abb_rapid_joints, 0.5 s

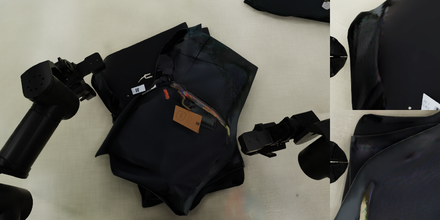R joints -42 -73 49 -135 0 44 80, 344 -237 54, -3 24 -97, 98 18 1, 0. L joints -75 40 -71 -75 0 52 -72, 605 278 46, 17 -15 -97, -92 -37 -10, 0. Camera 207 50 836, 36 -4 -93, -11 -99 0
T_ROB_R: MoveAbsJ [-41.6,-72.9,48.7,-134.8,0.0,44.0,79.7], vmax, fine, tool0;
T_ROB_R: g_MoveTo 0.0;
T_ROB_L: MoveAbsJ [-74.7,40.4,-70.9,-74.9,-0.2,51.5,-71.8], vmax, fine, tool0;
T_ROB_L: g_MoveTo 0.0;

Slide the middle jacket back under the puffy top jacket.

T_ROB_R: MoveAbsJ [-40.3,-73.2,48.3,-140.4,-1.7,52.8,78.1], vmax, fine, tool0;
T_ROB_L: MoveAbsJ [-77.2,35.9,-72.6,-68.2,-1.9,45.6,-72.6], vmax, fine, tool0;
